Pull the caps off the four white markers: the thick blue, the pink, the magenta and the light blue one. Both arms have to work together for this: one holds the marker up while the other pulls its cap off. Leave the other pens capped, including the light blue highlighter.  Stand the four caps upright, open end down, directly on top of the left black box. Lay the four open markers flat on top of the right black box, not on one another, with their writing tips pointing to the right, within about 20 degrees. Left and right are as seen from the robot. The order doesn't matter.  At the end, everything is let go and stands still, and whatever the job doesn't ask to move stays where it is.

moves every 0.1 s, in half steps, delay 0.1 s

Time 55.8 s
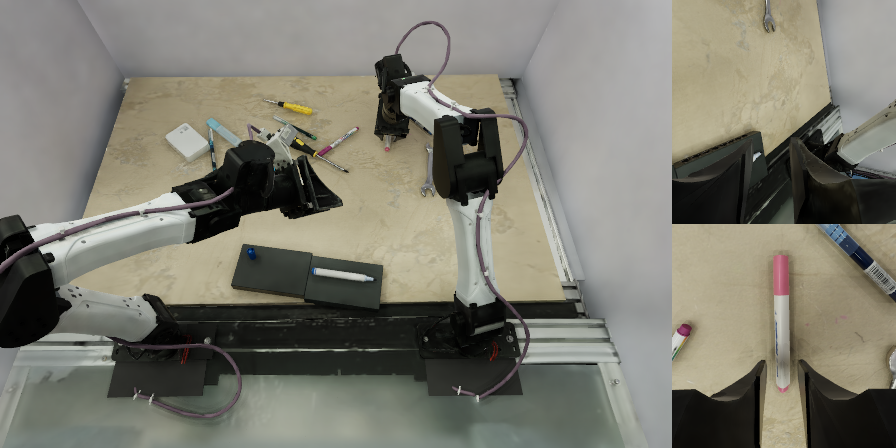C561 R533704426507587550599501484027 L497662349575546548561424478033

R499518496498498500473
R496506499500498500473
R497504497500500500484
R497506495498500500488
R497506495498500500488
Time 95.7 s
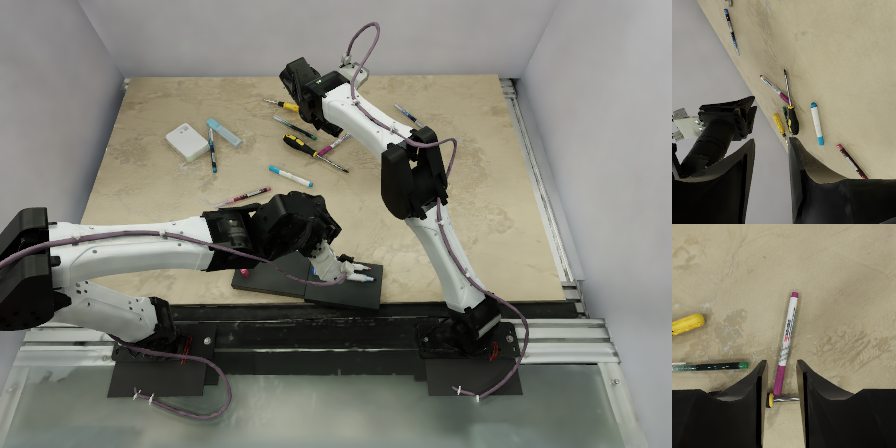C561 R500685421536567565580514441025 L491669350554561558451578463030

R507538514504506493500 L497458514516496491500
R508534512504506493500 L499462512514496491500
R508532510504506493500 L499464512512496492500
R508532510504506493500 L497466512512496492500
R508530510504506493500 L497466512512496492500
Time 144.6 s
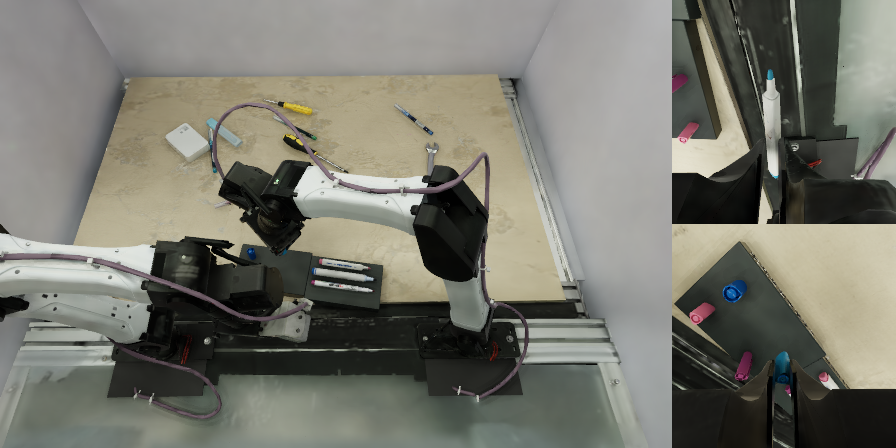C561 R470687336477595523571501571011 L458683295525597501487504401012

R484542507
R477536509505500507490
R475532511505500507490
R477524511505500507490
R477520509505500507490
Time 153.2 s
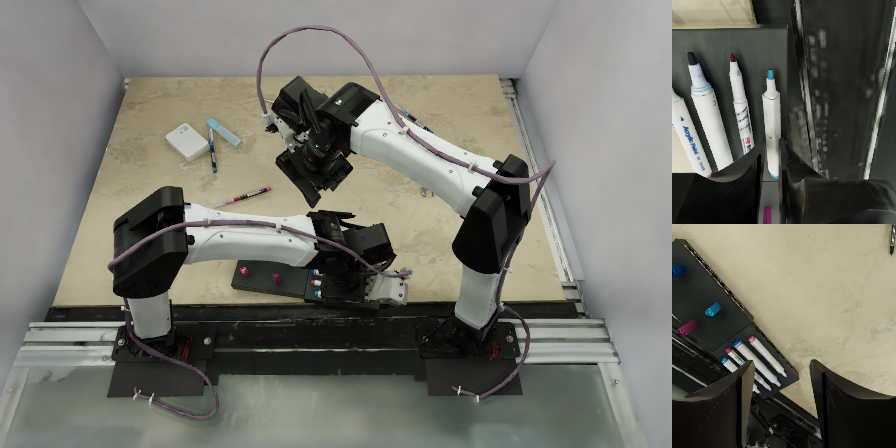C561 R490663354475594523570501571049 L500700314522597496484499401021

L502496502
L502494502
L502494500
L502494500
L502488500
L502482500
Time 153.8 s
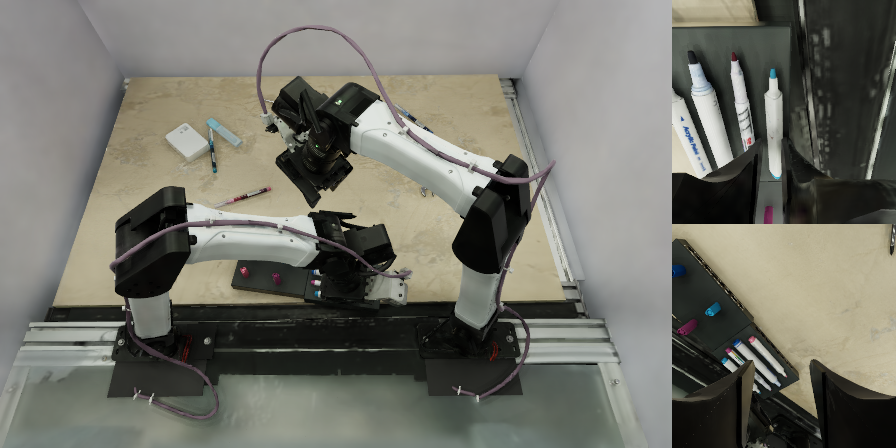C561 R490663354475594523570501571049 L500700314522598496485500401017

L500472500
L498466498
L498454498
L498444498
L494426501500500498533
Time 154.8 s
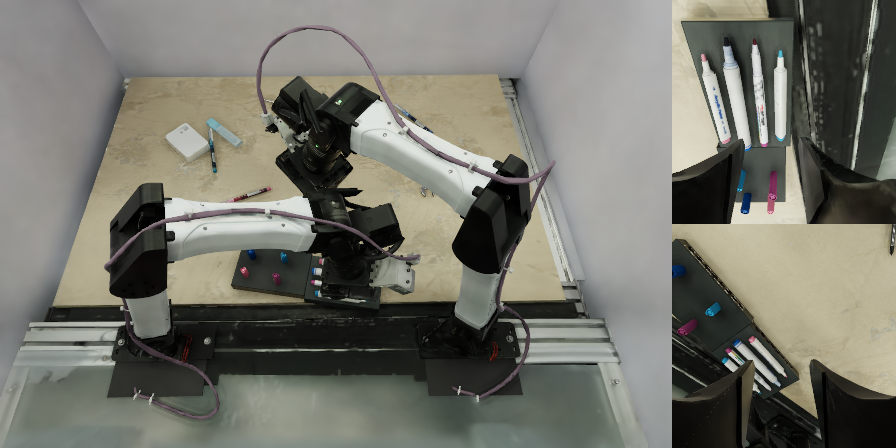C561 R490663354475594523570501571049 L501685315521598496486500401049

L482448500
L485452501
L488456499
L490458500
L490458500501504494500
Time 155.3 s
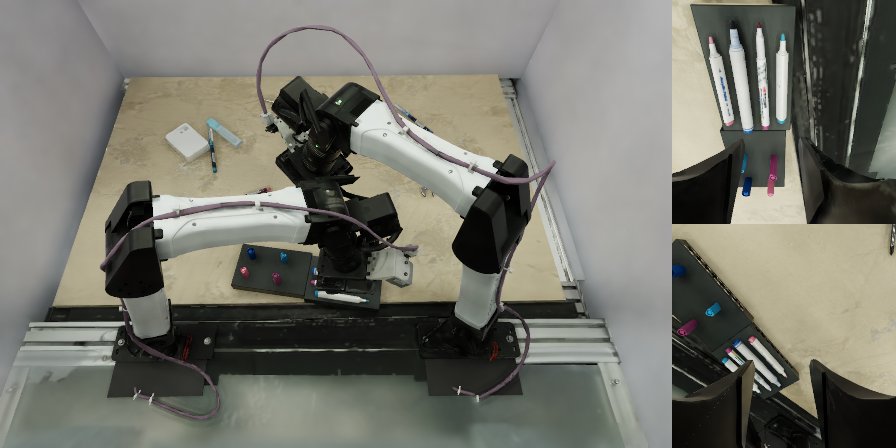C561 R490663354475594524570501571049 L499680316519598496487499401049

L492456500501504494500
L492458498501504494500
L494464499502504492500
L493470496501504494500
L495474497501504494500
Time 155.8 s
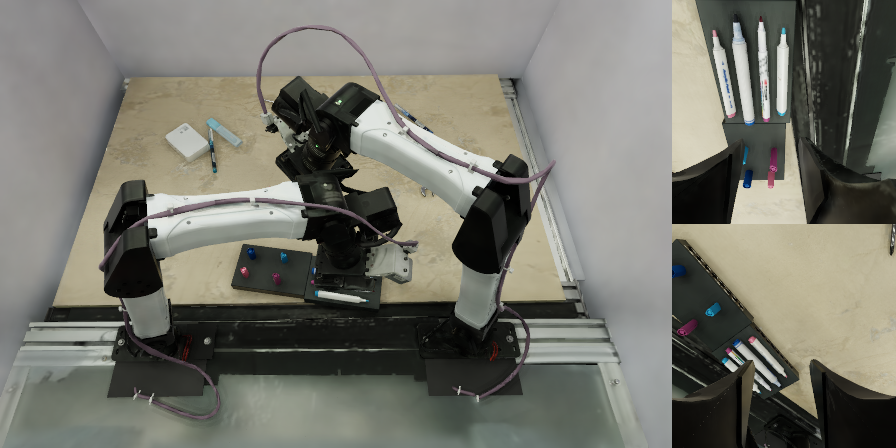C561 R490663354475594524570501571049 L498678316519598496487499401049

L497476497501504494500
L498476500502504492500
L498476500502504492500
L498478498502504492500
L498484498501504494500
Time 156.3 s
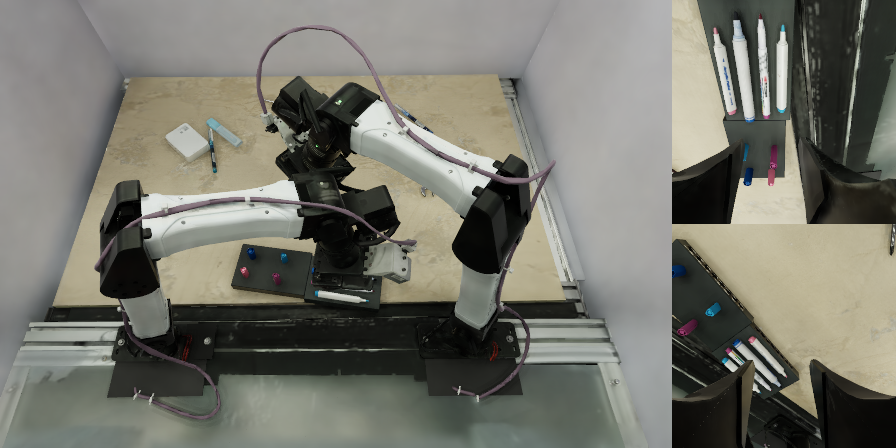C561 R490663354475594524570501571049 L498675316521598497486500401049

L500496498
L500504498
L500508498
L500508498
L500508498
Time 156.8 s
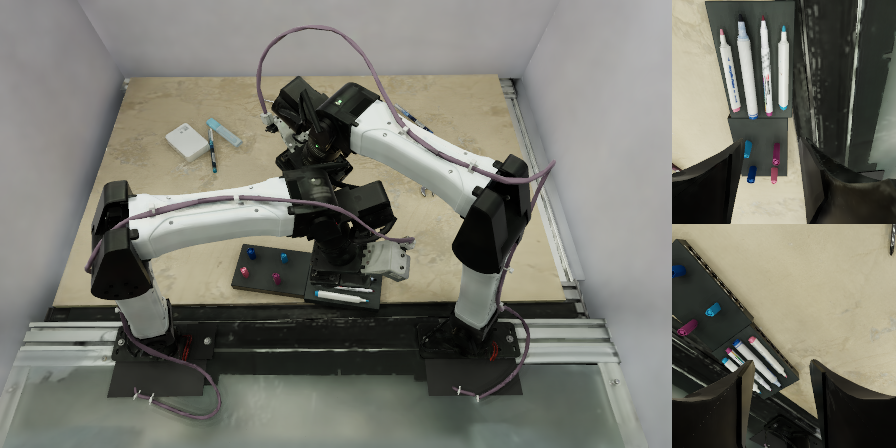C561 R490663354475594524570501571049 L498673316523597497485501401049

L500508498
L500508498
L500508498
L500506498
L500508498
L500506498
L500506500
L500506500
L500506500
L500506500
L500504500
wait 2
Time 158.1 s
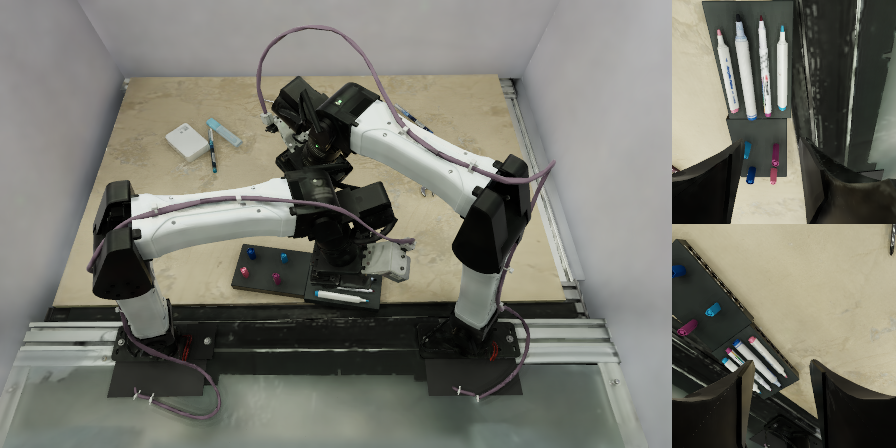C561 R490663354475594524570501571049 L498674316522597497485500401049

hold
hold
hold
hold
hold
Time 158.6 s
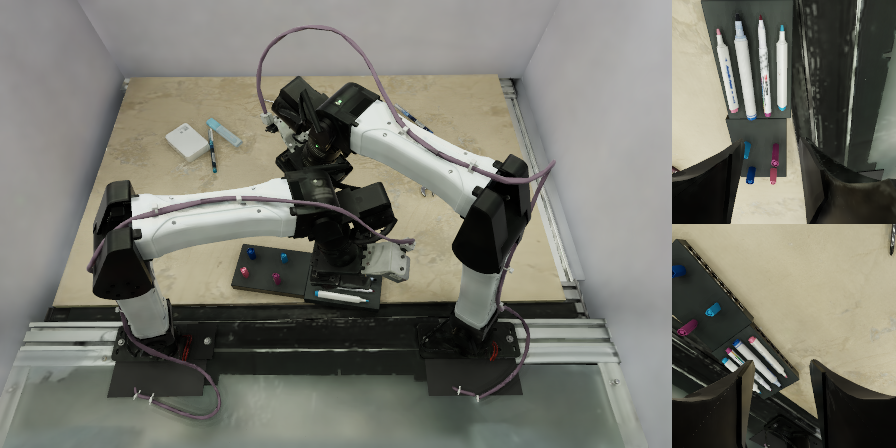C561 R490663354475594524570501571049 L497674316522597497485500401049

hold
hold
hold
hold
hold
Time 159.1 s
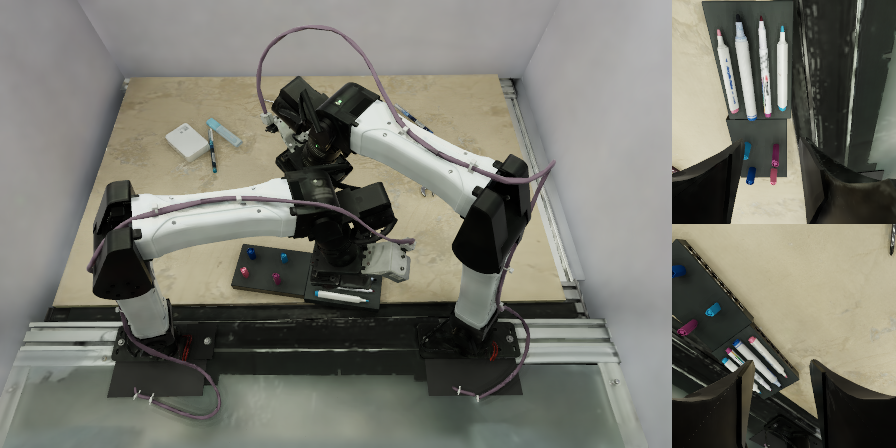C561 R490663354475594524570501571049 L498674316522597497485500401049

done
